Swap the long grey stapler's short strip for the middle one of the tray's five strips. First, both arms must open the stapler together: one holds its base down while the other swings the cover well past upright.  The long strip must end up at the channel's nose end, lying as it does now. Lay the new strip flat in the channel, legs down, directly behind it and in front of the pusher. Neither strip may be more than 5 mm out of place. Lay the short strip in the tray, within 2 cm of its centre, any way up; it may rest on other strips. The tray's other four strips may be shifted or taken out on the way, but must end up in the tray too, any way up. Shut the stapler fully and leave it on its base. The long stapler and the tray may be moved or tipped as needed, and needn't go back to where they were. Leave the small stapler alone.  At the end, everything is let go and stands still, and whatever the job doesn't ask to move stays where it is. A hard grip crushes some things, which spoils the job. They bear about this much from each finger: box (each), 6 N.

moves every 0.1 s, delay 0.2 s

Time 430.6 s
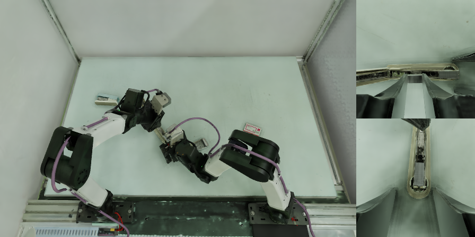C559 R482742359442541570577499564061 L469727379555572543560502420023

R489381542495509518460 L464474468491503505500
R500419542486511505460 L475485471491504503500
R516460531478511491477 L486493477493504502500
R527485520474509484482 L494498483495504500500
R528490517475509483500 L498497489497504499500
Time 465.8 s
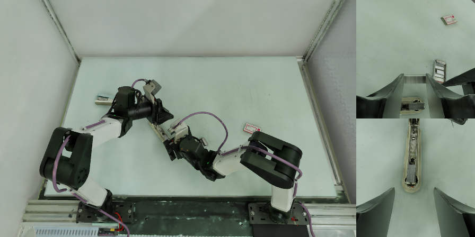C559 R484736362445539574579498561061 L479714381581535547556477421033

R493489506503503506500 L490507507510500506500
R494487506503503505500 L494508505505500503500
R495489504503503504500 L495509503
R496491504502503503500 L496510501
R497493503502502503500 L496510500
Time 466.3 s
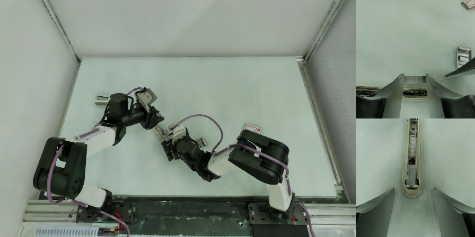C559 R482737363445537575580499559061 L474714382578534553557496418033

R498496502 L498509500
L499507500
L500504500
hold
hold
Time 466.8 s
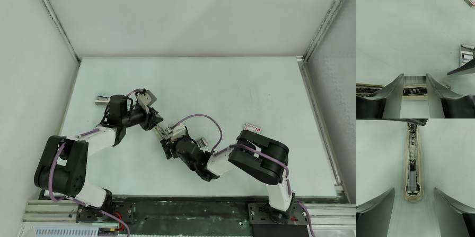C559 R481735364446534577582500558061 L473717382577535553558496419033

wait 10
R497506503500500499494 L500506500
R493511506499499498494 L500513500
R492515507499499497494 L500519500
R493515507 L500521500
R498513505 L501516502
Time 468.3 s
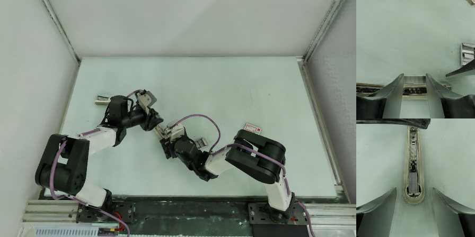C559 R479738365446535576582500558055 L473721381577537553558495419033

R500510504 L501511503503500499500
R501506503 L501506504503500499500
R501501504501499500494 L501505504503500499500
R501499504501499500494 L501504504503500499500
R501499503500500500488 L501504503
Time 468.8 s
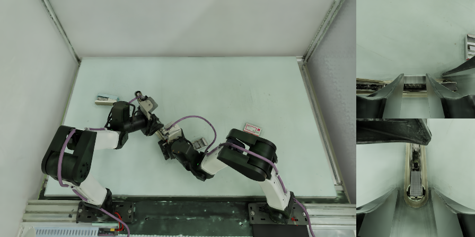C559 R478742365446537576581499558053 L473727381577537552558494419033

R502499503500500500488 L501505502
R502499504500500500488 L501505502
R502500503500500500488 L501506502
R501500501500499500488 L500504501
R500500501500499500494
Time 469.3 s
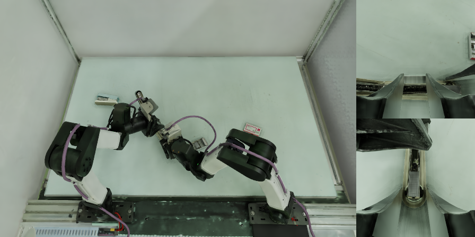C559 R478742365446536576581499558038 L473731381577537553558495419033

R500500501500499500494 L501497502
R501500501501500500494 L501497502
R500500500501500500504 L501497501
R500500500 L501498501
hold
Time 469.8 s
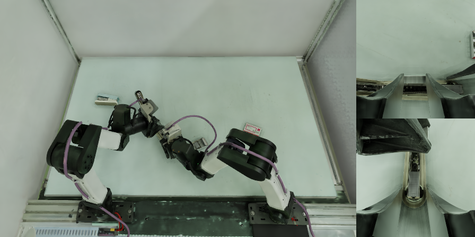C559 R478742366445536575581499559038 L473731382577536553558495419033

hold
hold
hold
L498500500
L495500500500502500500
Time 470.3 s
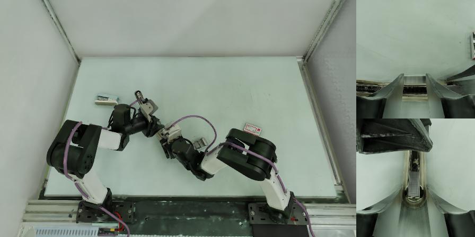C559 R478742366445536576581499559038 L473731382577535553558496419033

L495500500
L497500499
L501501498500504500500
L502501497500504501500
L502501497500504501500
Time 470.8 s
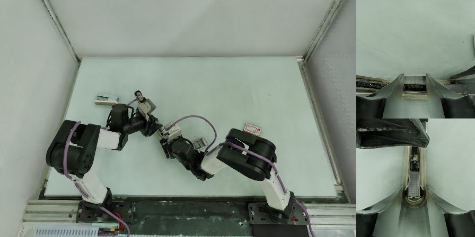C559 R478742366445536576581499559038 L471731383576535554559495420033

hold
hold
hold
L500498502
L500497503
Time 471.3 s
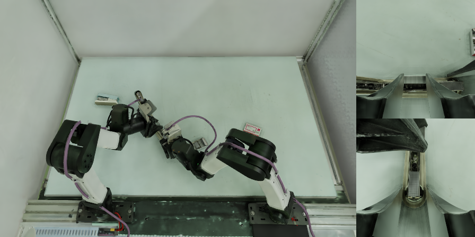C559 R478742366445536576581499559038 L472732381578536551557495418033

L500496504
L500496503
L500498502
hold
hold
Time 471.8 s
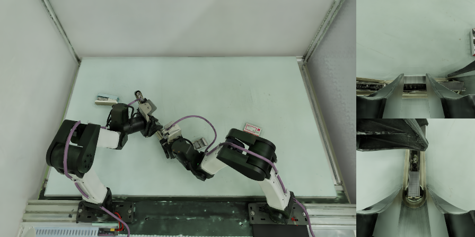C559 R478742366445536576581499559038 L472731382578536551556496418033

hold
L500501498499499500500
L499503496
L499505494498499500500
L498508492497499500500
L498510490496499500500
L498512487496499501500
L498512487496499501500
L497513486495499501500
L497512487495499501500
L497512487496499501500
L498511488496499501500
L498510489496499500500
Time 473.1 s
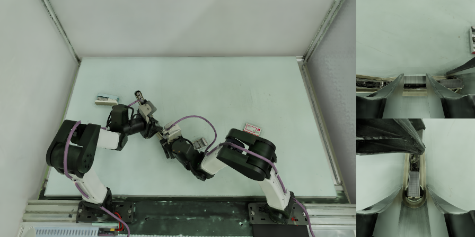C559 R478742366445536576581499559038 L471733380578537551556494418033

L498508491497499500500
L498508491497499500500
L498508491497499500500
L499506493
L499502497
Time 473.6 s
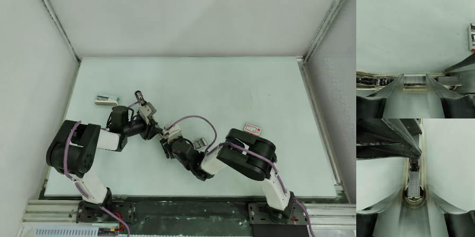C559 R478742366445536576581499559038 L471735378578539550556493418033

L499502498
L499502498
L499503498
L499503498
L499503498
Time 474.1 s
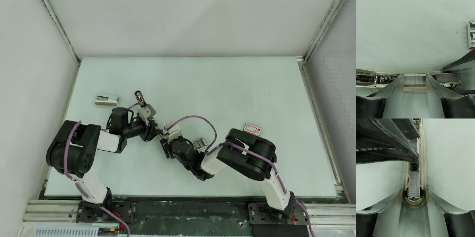C559 R478742366445536576581499559038 L471734378578538550557493418033

L499503498
L499502498
L499502499
L499502499
L498505499496500505500
L496507499494501509500
L497507499491501513500
L498507501490502516500
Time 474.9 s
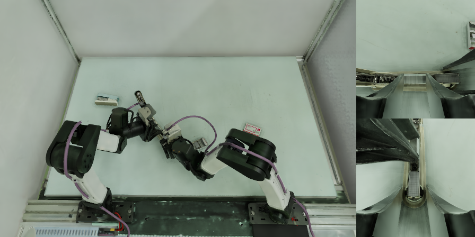C559 R477742365445536575581499559038 L470735377577540550557492418033

R502500502 L498507501490502517500
R502500502 L498507500490502518500
R502500501 L498506500490502519500
L498505499490502519500
L497505499490502519500
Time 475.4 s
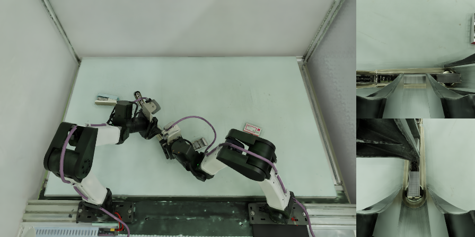C559 R477742365445536575581499559038 L470735378570556543558490419033

L497506499490503518500
L497507499489503518500
L497509499489503518500
L500508500492503515500
L502507501495503511500
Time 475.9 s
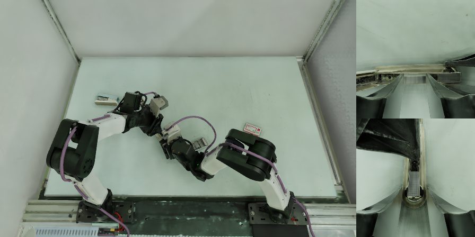C559 R477742365445536575580499559038 L471736379559573535559491419033

L501505501497502507500
L501504501498502505500
L501503501499502504500
L501502501499502504500
L501502501499502503500
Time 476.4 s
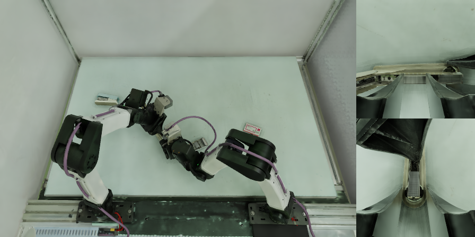C559 R477742365445536575580499559038 L471737379555577532559491420033

L501502501499503503500
L501502501499502503500
L500502501500502502500
L500502500
L500502500
L500502500
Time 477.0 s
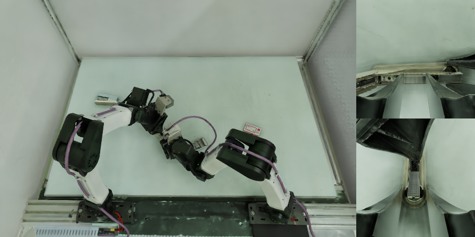C559 R477742365445536575581499559038 L471737379553579530558492419033

L500502500
L500502500
hold
L500502500500500500514
L500502500500500500510
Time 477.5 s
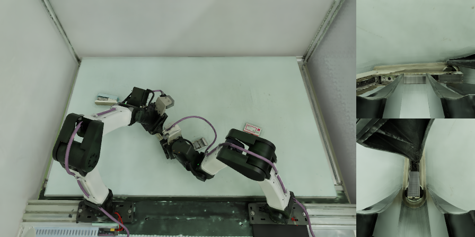C559 R477742365445536575581499559038 L471737379553579530557492418033

L500502500500500500508
hold
hold
hold
L501495499501500499500
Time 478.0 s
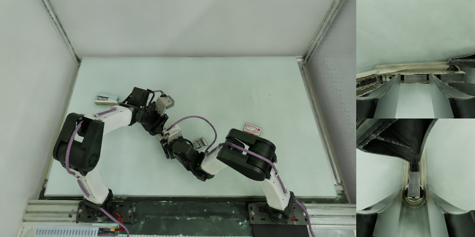C559 R478742365445536576581499559038 L471737379553579531557494418044

L501491500502500498500
L502486501503500498500
L502482502504500497500
L489469497508499495500
L475456492511499492500
L462449495514500488494
L452448504516500485494
R498500499 L455464527517502482488
R498500499 L461480540516505481488
R498500499 L465491552517507480488
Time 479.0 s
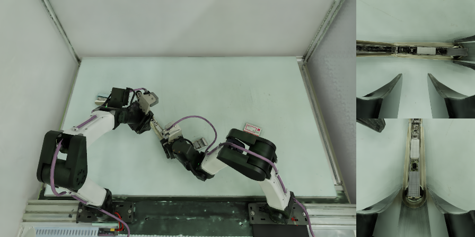C559 R478742366446536576581499558038 L455725379557570543562497422036

R498500499 L466489563520508480488
R498500499 L470480571525507481488
R498500499 L473474573527507483488
R498500499 L484478564524507487490
R498500499 L492484555520507491492
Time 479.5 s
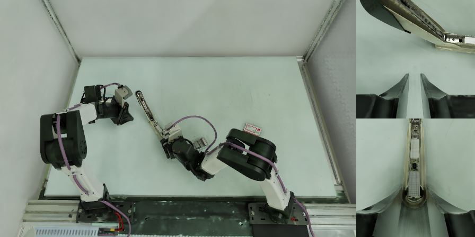C559 R478742366446536576581499558038 L438734396569556547562489422014

R498500499 L499482538517506495494
R498500499 L500476527515505496500
R498500499 L500470519514504497500
R498500499 L500469518514503497500
R498500499 L500471517513503498500
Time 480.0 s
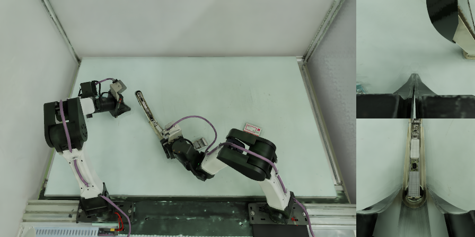C559 R478742366446536576581499558038 L436738405573549548559490420000

R498500499 L499472516512503498500
R498500499 L499474514510502498500
R498500499 L499479510508501499500
L498486505505500499500
L499491501
